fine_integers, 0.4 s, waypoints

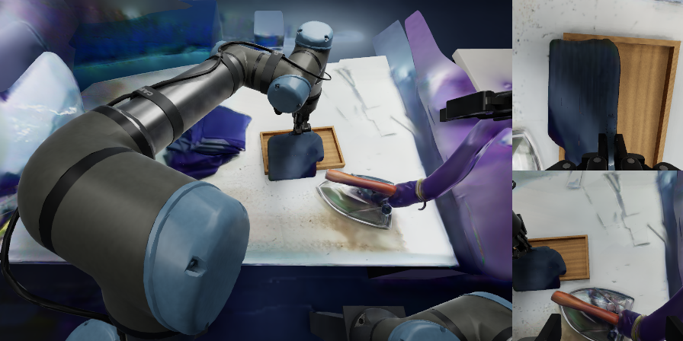R 371 -358 438, 50 2 -87, 2 -100 -1, 88. L 564 -119 146, 0 0 -100, 99 17 0, 9. Camera 84 -2 771, 47 1 -88, 1 -100 -1
37147,-35803,43846,-30211,-306,-8087,8760,56420,-11913,14647,-20205,-24018,38,857

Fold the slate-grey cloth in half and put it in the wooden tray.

37146,-35803,43846,-30211,-306,-8087,8760,63636,-12633,9410,-20163,-23983,74,0
